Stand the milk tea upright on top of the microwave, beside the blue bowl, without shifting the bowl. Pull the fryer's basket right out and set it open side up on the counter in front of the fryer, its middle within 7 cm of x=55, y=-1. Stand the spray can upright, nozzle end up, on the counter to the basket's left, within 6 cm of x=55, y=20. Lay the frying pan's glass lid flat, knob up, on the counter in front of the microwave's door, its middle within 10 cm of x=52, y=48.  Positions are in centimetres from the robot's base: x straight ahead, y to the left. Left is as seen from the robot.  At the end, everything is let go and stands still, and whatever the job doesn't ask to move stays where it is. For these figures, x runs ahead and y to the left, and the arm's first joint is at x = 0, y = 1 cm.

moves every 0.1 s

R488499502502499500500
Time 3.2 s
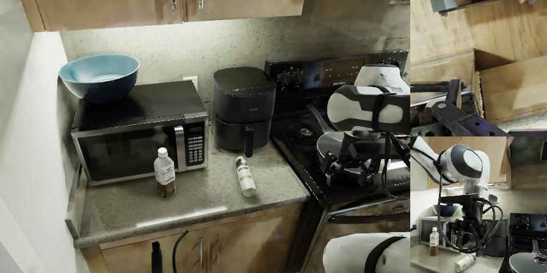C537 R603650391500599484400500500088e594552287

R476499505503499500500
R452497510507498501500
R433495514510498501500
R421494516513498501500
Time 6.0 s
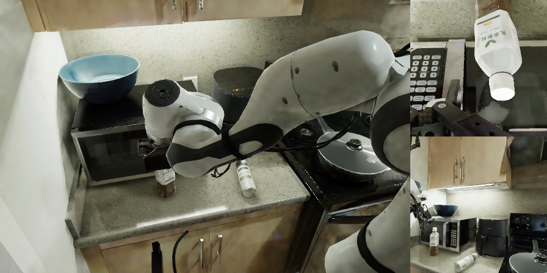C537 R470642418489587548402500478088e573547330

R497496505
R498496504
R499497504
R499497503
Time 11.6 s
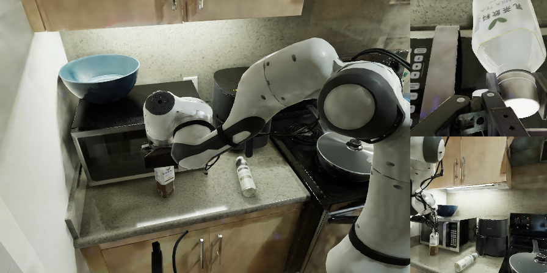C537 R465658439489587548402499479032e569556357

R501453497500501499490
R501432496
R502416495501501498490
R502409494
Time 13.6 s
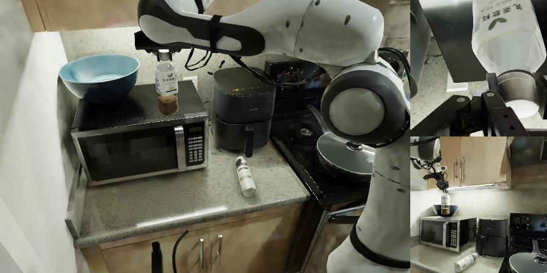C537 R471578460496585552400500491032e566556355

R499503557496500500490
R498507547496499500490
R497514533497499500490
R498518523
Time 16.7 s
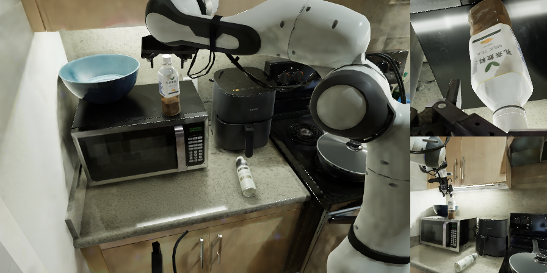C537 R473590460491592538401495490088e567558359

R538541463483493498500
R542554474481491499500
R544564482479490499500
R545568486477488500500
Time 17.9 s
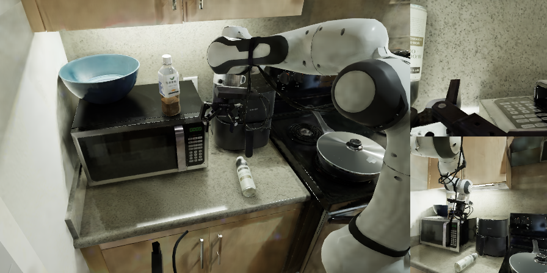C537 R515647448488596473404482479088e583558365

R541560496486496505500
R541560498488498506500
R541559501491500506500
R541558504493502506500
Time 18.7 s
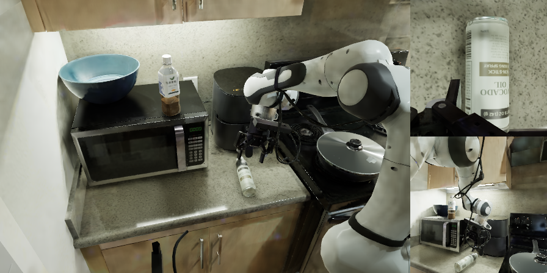C537 R545680449478589460404472492088e594565375

R509522505501501504500
R503515504501499503500
R496508503501498503500
R492504502501497503500
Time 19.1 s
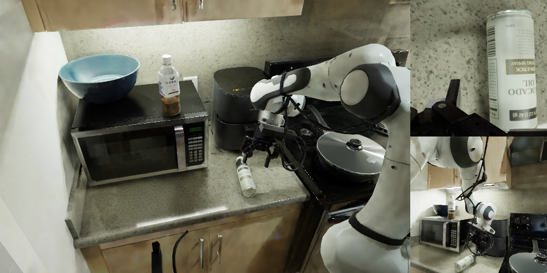C537 R550685450475589461404471495088e597566376

R490502502501496503500
R490501502501496502500
R490500502500496502500
R490500502500496502500
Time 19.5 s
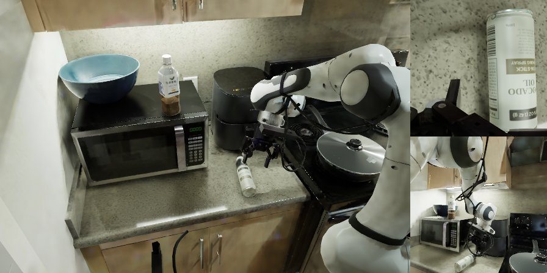C537 R550685450475589462404471494088e597566376

R490500502500497502500
R491500502500497502500
R494500503
R497500503
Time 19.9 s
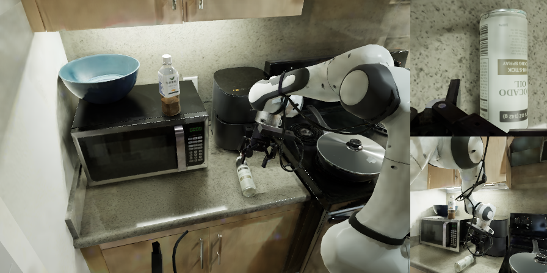C537 R547685450475589461405469491088e596567376

R499500503
hold
hold
hold
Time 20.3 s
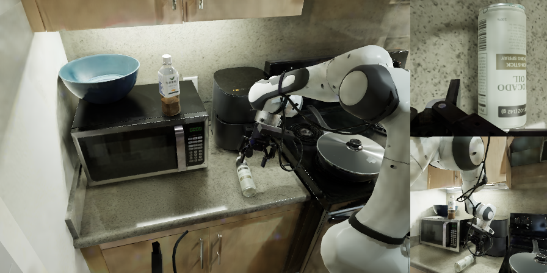C537 R547685451474588461406468491088e597567377

R502499498
R502499498
R502499498
R501499499
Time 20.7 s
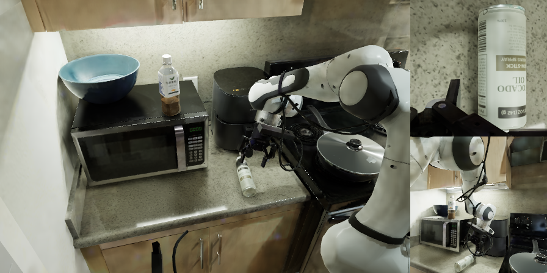C537 R547685451474588461406468491088e597567377

hold
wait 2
R498509500
R496519500
R493528499
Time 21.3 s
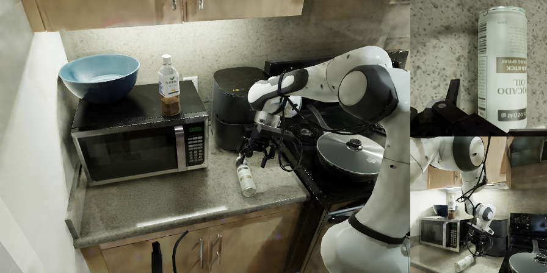C537 R546686450475588460406468490088e596568378

R491534499
R492533501500502499500
R494529500
R496524500501503499500
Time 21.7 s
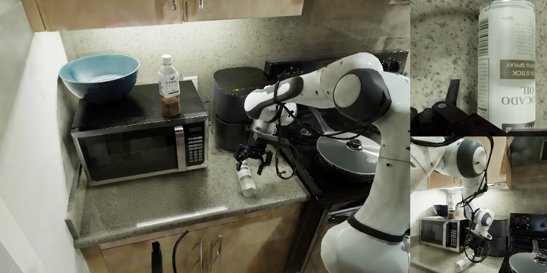C537 R544694449475587458406468490088e596571381

R497519500502503499500
R498516500502503498500
R498515499502503498500
R499512499502502498500
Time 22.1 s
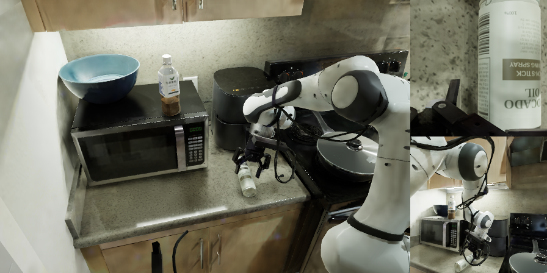C537 R543697449474587459406468490088e596573383

R499513498502502498500
R500513498502502498500
R500514497502503498500
R501512498501503498500
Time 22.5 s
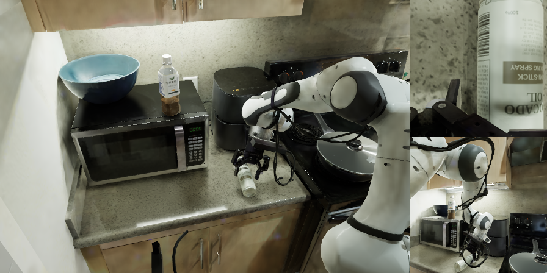C537 R542699448474587459406468490088e596574383

R501509499501503498500
R502507500502503498500
R502506501502503498500
R502506501502503498460
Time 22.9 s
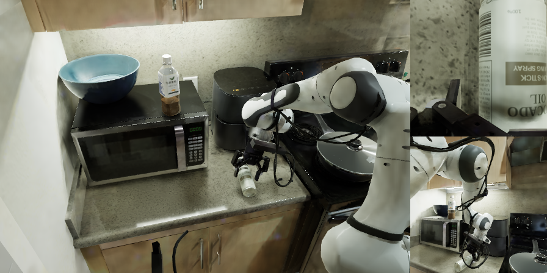C537 R542701448474588459406468491086e596574383

R502505499501502499460
R501503499501501499460
R501500499501500499460
R500499500500500500460
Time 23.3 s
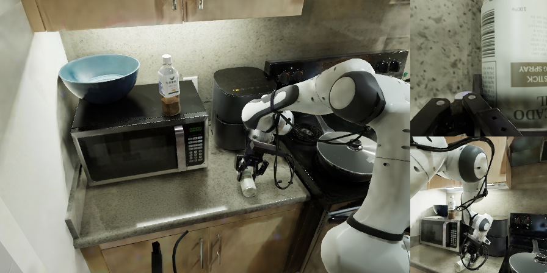C537 R542702448475588460405469492054e595574383

R501498500500500500460
R501498500500500500460
R501498500500500500460
R501498500500500500460
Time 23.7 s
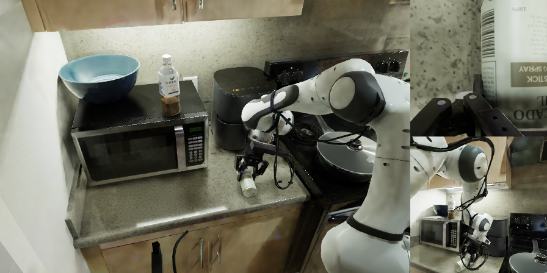C537 R542702448475588460405469492054e595574383

R501498500
R500498499
R500498499
R499498499
R499498499
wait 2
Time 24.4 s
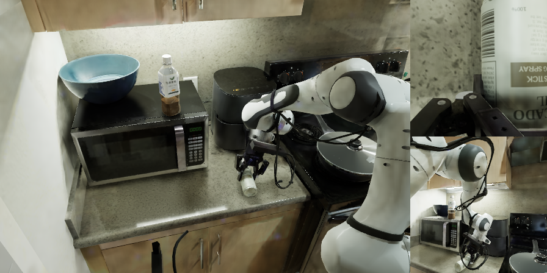C537 R542702448475588460405469492054e595573383

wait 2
R499491500502498503490
R499482500505496505490
R497473500509492509490
R496467499512490513490
R493471498515487516490
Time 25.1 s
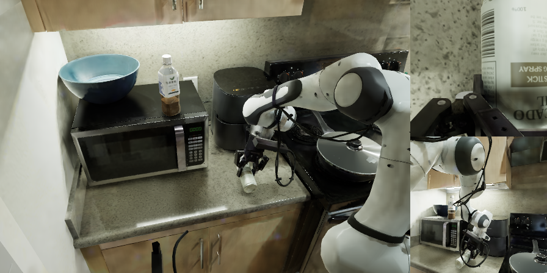C537 R541695448471589465408464483054e596569379

R490477497518485518490
R487483496520483520490
R485486495521481521490
R484486496522481522490
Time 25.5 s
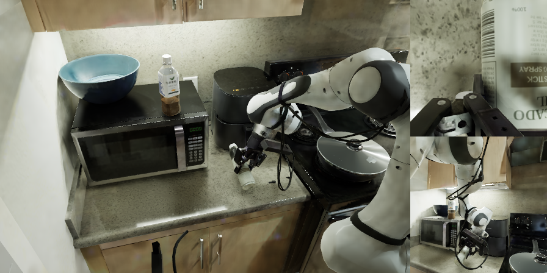C537 R537690448459588476421453460054e599564373

R484485497523481522490
R483484499524481522490
R483484500524480522490
R482484501524480522490
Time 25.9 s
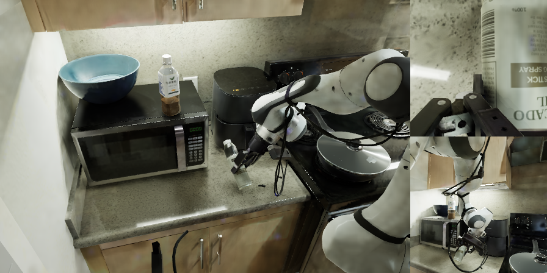C537 R532687446445582485442449436054e604562369

R481485502524480522490
R478487504524481524490
R475489506524481525490
R473492508524481526490
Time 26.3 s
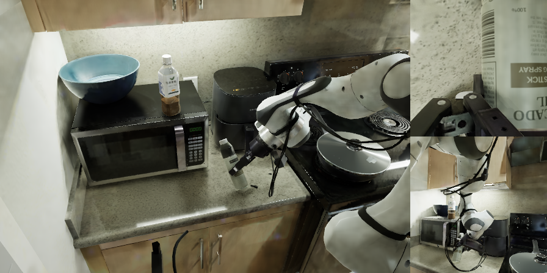C537 R527685444433574489466457416054e612564369

R471493510524482527490
R469494511524482528490
R468495512524483529490
R470494514523484528490
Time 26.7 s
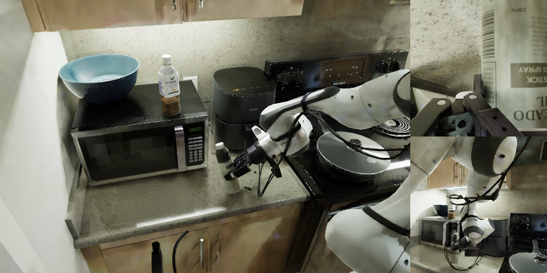C537 R520687441422561487492471405054e623574374

R472493516522485527490
R475490519520488525490
R478489520518489523490
R482489519515491519490
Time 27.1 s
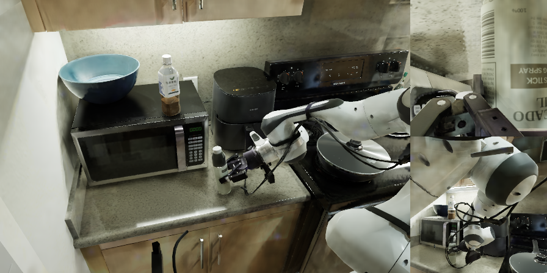C537 R515688441415550485509485402054e630585379

R485490518513493517490
R489490517510495514490
R492490516508496512490
R495490515506497509490
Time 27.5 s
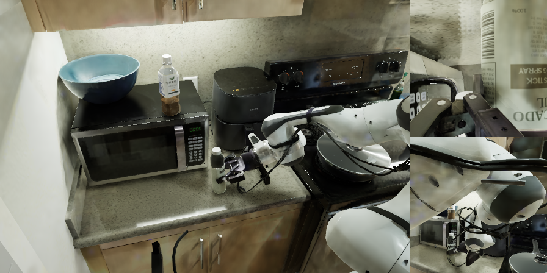C537 R511689442411542483517495402054e634593382

R497490515505499507490
R499490514504499506490
R499489514504500505490
R500489514503500505490
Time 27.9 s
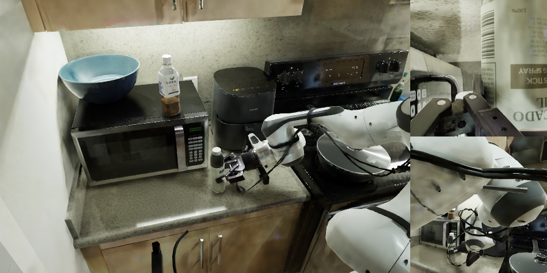C537 R511688443410541483518497402054e635595382

R499490512503500505490
R499491509502500504490
R500494504501500503490
R500497501
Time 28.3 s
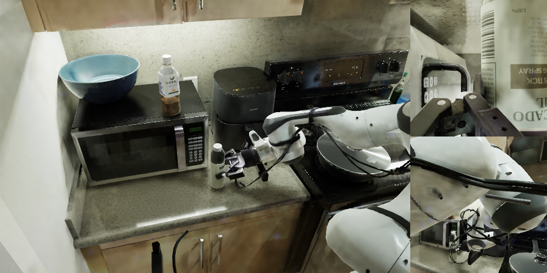C537 R510686446409538484518500402054e636598382

hold
R500500498
R500500498
hold
R500501498
R501501498
R501501498
R501501498
R501501498
R501505498
R501508499
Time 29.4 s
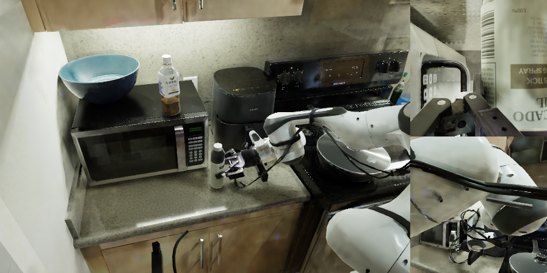C537 R510686445408537483518500402054e636599382

R501511499
R501513500
R501512500
R500510501
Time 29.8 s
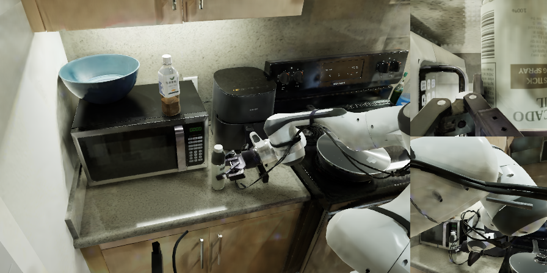C537 R511687445409537483518500402054e636599382

R499508501500500500534
R498507502500500500534
R498506502500500500534
R498506502500500500526
